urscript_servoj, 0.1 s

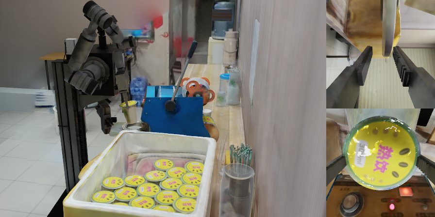R joints 58 79 -17 -122 131 63 -94, 171 -196 313, 16 2 -99, -13 99 0, 86. L joints -21 -110 146 -107 -72 25 46, 72 -172 164, 50 -87 0, 0 0 100, 27. Camera 519 -1777 870, -10 93 -34, 99 10 0
servoj([1.0150, 1.3778, -0.3027, -2.1319, 2.2936, 1.0923, -1.6428]) # right
rq_move(17) # right
servoj([-0.3721, -1.9276, 2.5408, -1.8635, -1.2480, 0.4372, 0.8093]) # left
rq_move(180) # left

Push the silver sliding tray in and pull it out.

servoj([1.0023, 1.3937, -0.3168, -2.1362, 2.2720, 1.0694, -1.6253]) # right
rq_move(36) # right
servoj([-0.3633, -1.9244, 2.5448, -1.8743, -1.2325, 0.4357, 0.8049]) # left
rq_move(186) # left
